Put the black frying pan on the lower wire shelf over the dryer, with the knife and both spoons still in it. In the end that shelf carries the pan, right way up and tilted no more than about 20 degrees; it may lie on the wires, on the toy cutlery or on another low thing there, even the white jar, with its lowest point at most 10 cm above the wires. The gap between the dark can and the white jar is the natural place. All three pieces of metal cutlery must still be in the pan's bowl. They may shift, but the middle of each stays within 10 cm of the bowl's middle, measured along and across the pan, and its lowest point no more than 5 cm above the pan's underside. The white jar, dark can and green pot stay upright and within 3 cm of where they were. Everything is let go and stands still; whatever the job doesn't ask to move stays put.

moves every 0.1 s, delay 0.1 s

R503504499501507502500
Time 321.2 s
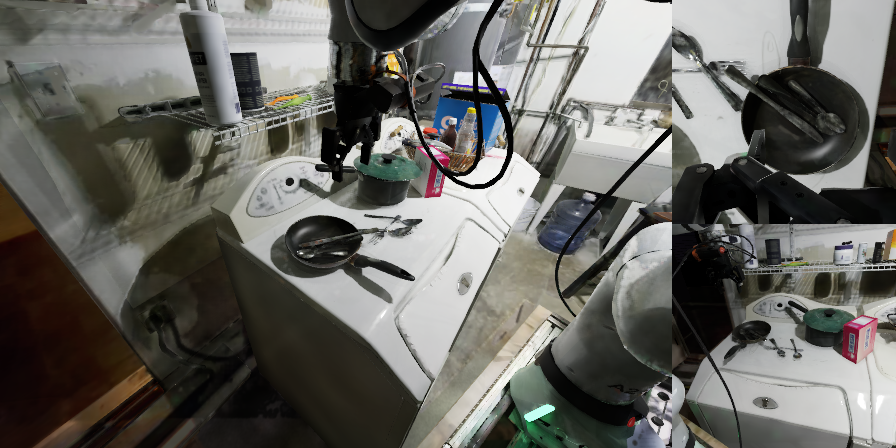C535 R508556370503600507436507423088e606479299

R505509498502515504500
R507513498503528507500
R510514497504539511500
R512513496505546513500
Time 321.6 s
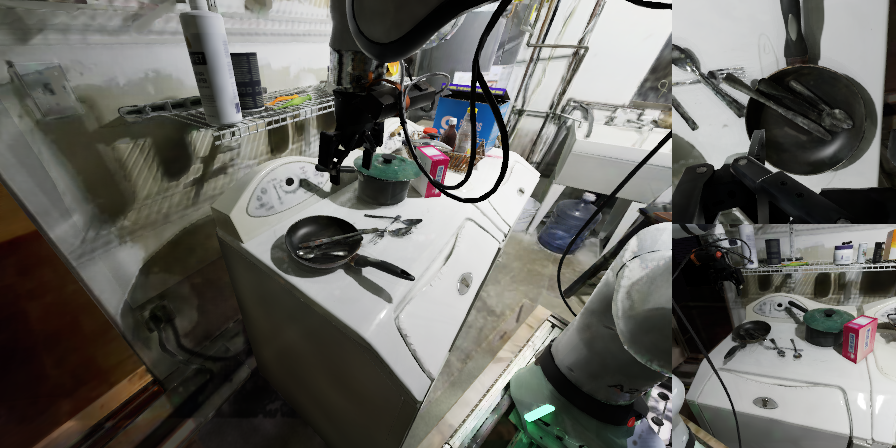C535 R508559371501600508424506435088e606479298

R513512494505549515500
R514512493504551516500
R514513493503551517500
R515513495501551518494
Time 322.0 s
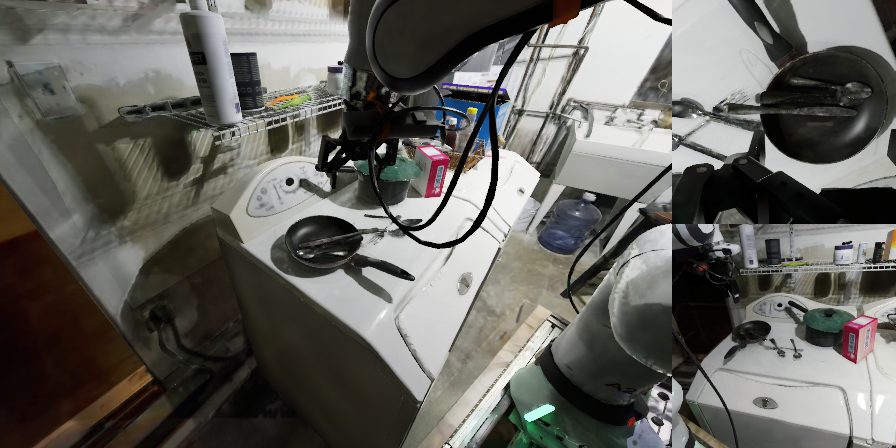C535 R509564370493599513403496478088e610479292

R515514496500551519494
R515514497499551519491
R514514497499551520500
R513513497497551520492
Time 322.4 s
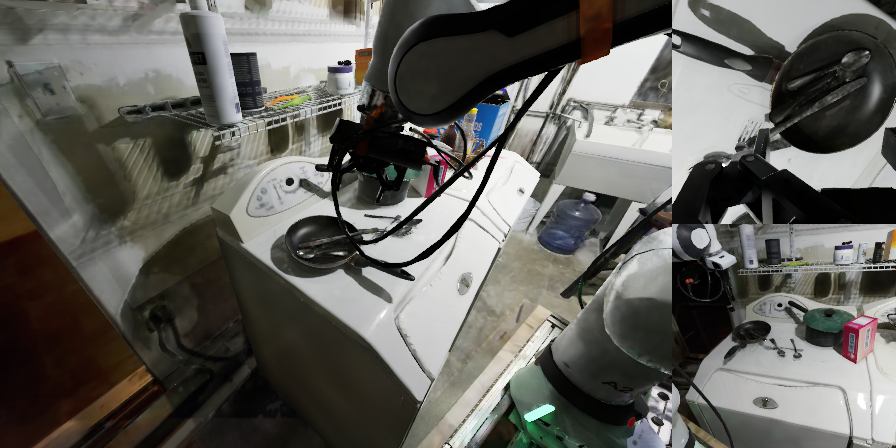C535 R511569369483597517406479528079e613481283

R513513497496551521500
R514513498495551521493
R514513500495550521500
R513513500493550522493
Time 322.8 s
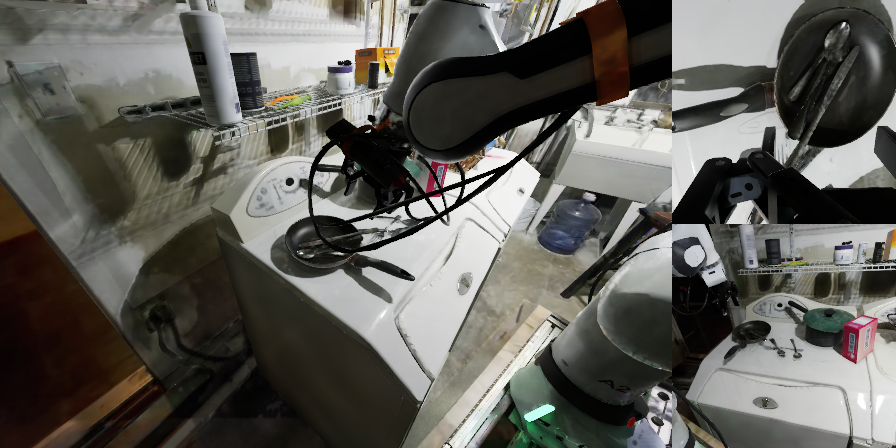C535 R513574368474594522437466570071e614484275

R513513501492549523500
R512512501491548523495
R512512502490548523500
R511512502489547524500
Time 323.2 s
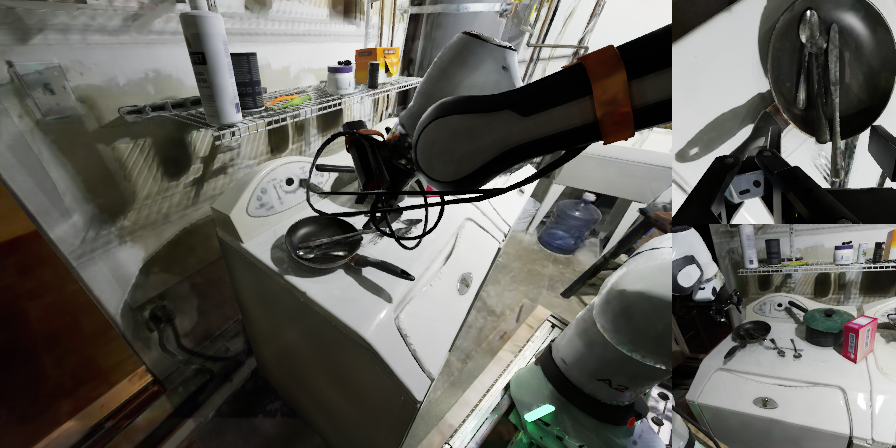C535 R514580367464589527492468594064e615486269

R511512502488547525500
R510512502487545525500
R509512502486544525500
R507513500488535521500
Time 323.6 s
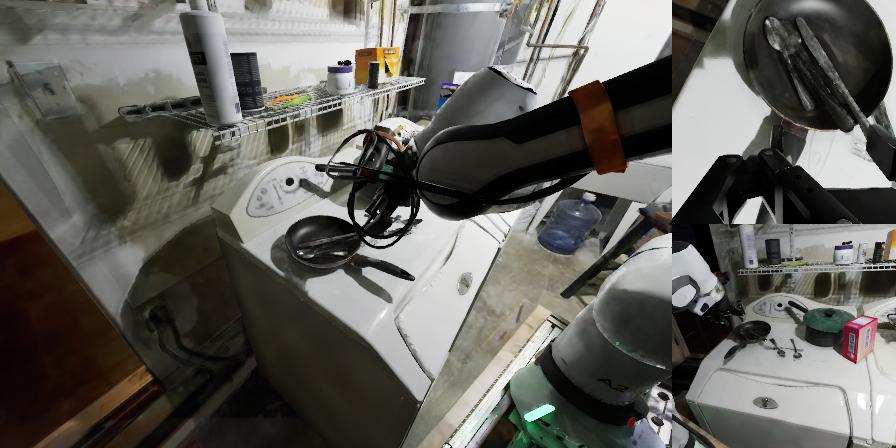C535 R516584368457584533536482592064e615487267

R505516498490527517500e498495509
R502513498494516510500e496495509
R500509499496509506500
R499503499498505503500
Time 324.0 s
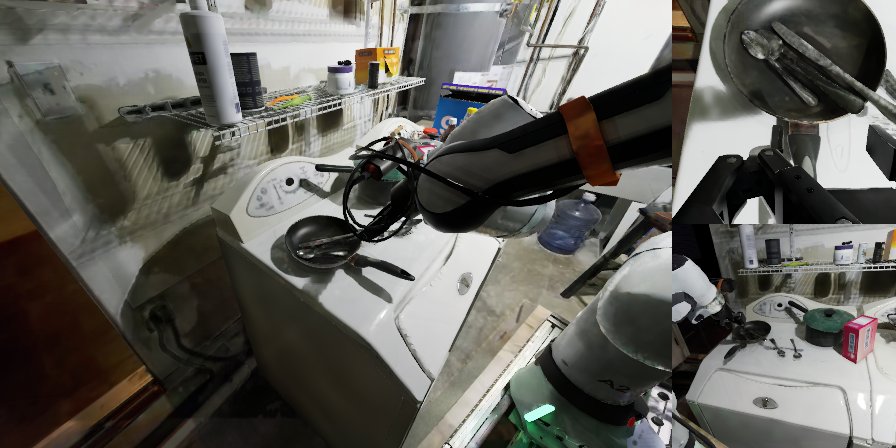C535 R518588368454581536559497581064e615487268

R498500499499504503500
R497498499500503502500
R497498499500502502500
R498499499
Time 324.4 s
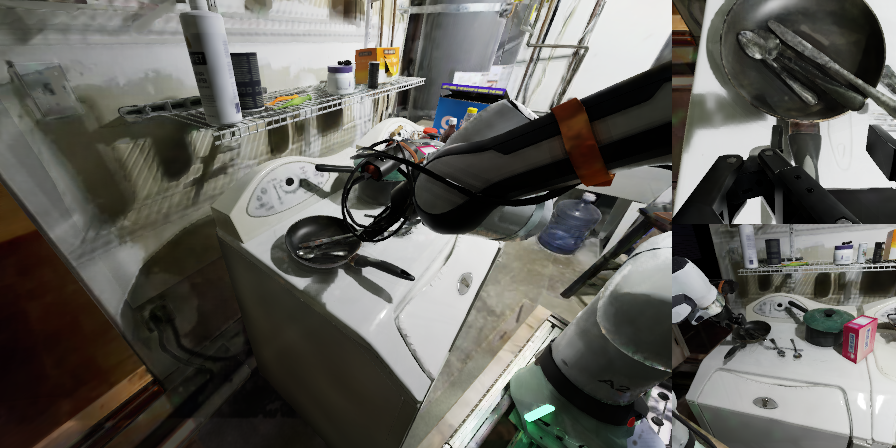C535 R518588368454581537561499579064e614486269

hold
hold
hold
hold
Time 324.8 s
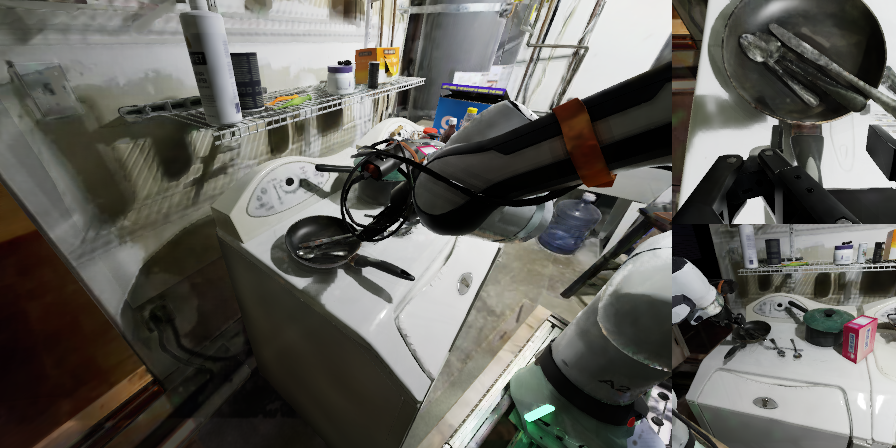C535 R518588367453580537562500579064e614486270

R499508500
R499516500
R499524500
R499531501
R499533503
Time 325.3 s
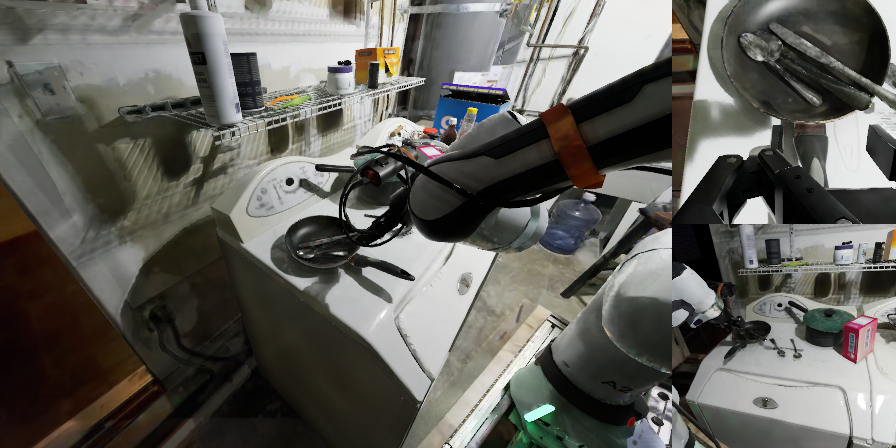C535 R518591367452579538563500578064e613484275

R498534504498498498500e469483570
R495534505498498498500e453491546
R492532508
R489528510e441504501
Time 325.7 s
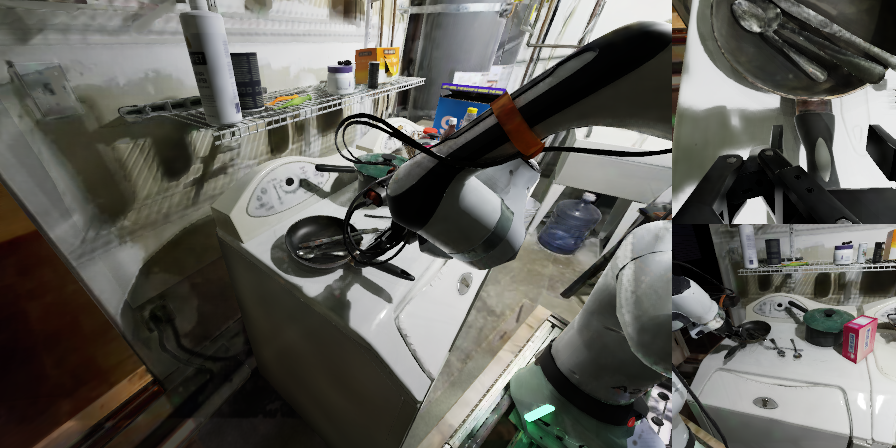C535 R520601365454581537564501577064e607480290

R485526510501497501500e446506498
R483521511501496502500e455506500
R485516512502496502500
R487507512502497502500
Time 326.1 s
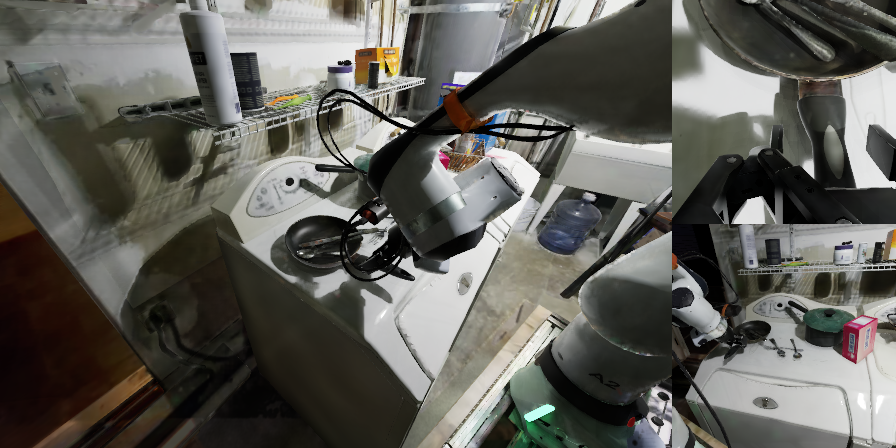C535 R520610365456582536564501577064e594481289

R489501511502497502500
R490496510502497502492
R491495509502497503492
R491495509502497503488
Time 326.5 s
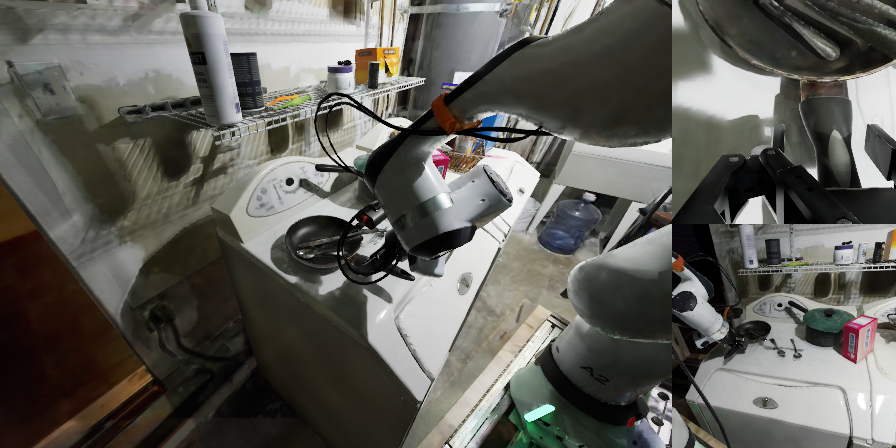C535 R519613365456582536564501577059e590482289

R492495509502498502494
R494495509502498502460
R496497507502499501460
R498499503501499501460
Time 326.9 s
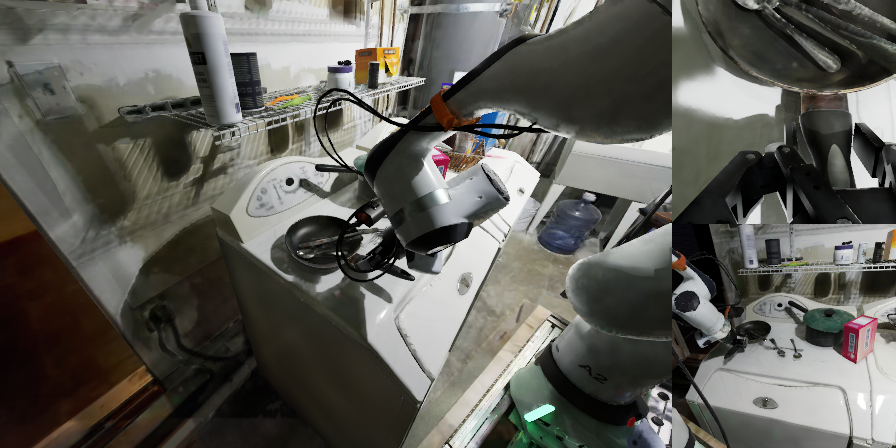C535 R517612368453581536562501578036e589482290

R499500500501500500464
R500499499501500500464
R500499499501500500464
Re502500500
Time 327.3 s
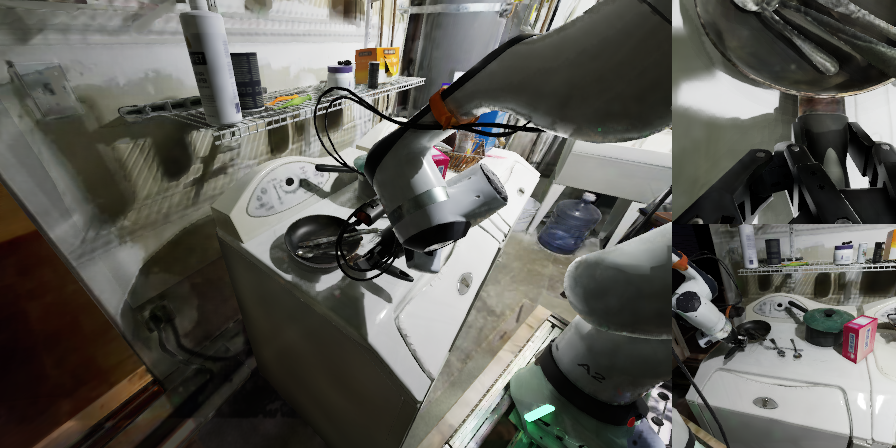C535 R517612368453581536562501578036e588482290

Re502500500
hold
hold
hold
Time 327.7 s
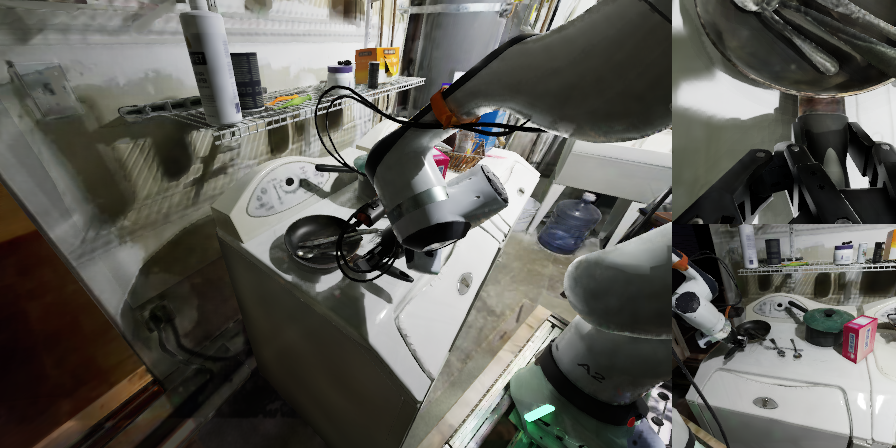C535 R517612368453580537562500579036e588482290

R500489505
R499480509501500501490
R498464518503500503490
R498454523504500506490
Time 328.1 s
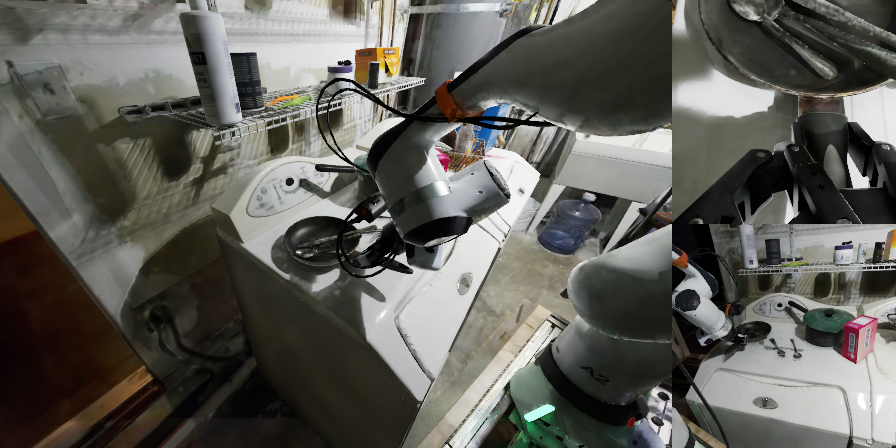C535 R516609369452579537561500579036e591481290

R501441530506500508490
R505431534507500509490
R512424537506500507490
R517421536504499505490
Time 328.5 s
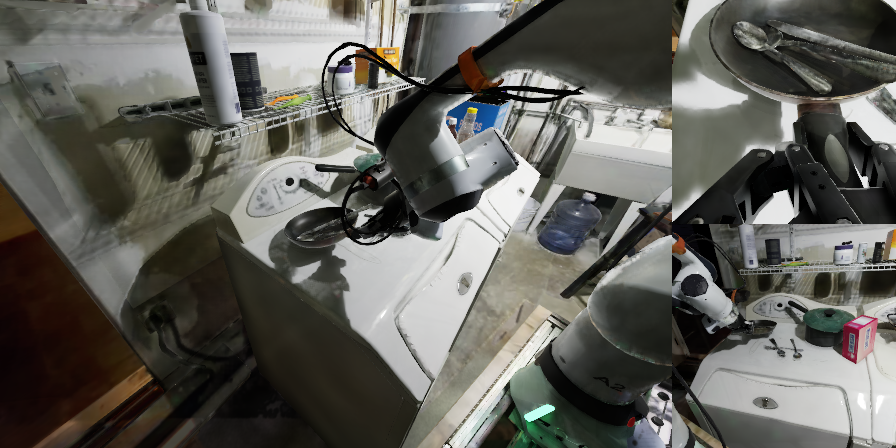C535 R516594380447574540560500580035e600480290

R523422534502498504490e546514447
R530422534500497503490e534518441
R539422537e522518444
R546424540499500501490
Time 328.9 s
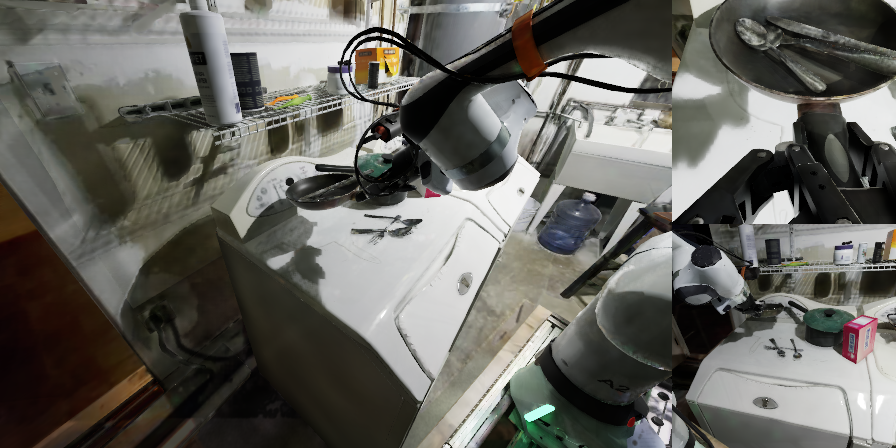C535 R519574392443571540557499582035e610481283

R544428541499500500490
R538431541499499500490
R534433543
R532435546498499500490
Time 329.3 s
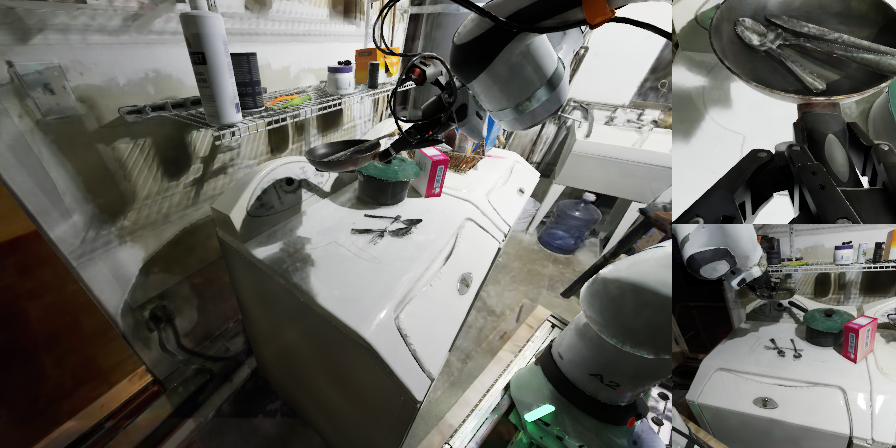C535 R532553404441570540555499584035e612485273

R529436549498499499490
R527437553498499499490
R514441560497499499490
R503445566496499498490
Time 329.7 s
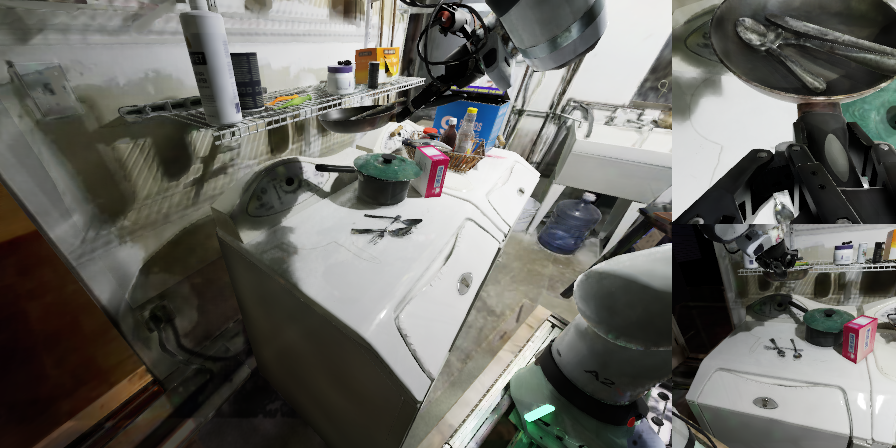C535 R541533416439569539553498585035e611483276

R482456570496499498490
R465465573496500498490
R454479567495501498490
R449489560495501498490
